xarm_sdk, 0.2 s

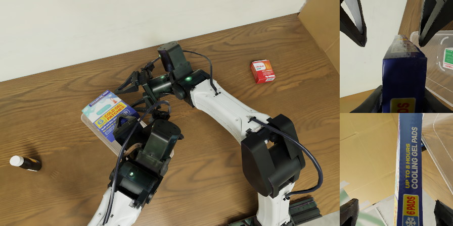R 445 48 208, 1 96 -27, -40 -24 -89, 69. L 376 63 224, 85 27 -44, -39 -24 -89, 27. Camera 154 -2 776, 35 -10 -93, -28 -96 0
right.set_servo_cartesian([445.0, 47.7, 207.8, -106.8, 22.3, -7.3])
right.set_gripper_position(616)
left.set_servo_cartesian([375.5, 62.8, 223.8, -116.5, -5.6, -69.8])
left.set_gripper_position(237)

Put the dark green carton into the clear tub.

right.set_servo_cartesian([443.6, 6.7, 228.8, -106.7, 18.2, -6.8])
right.set_gripper_position(623)
left.set_gripper_position(0)
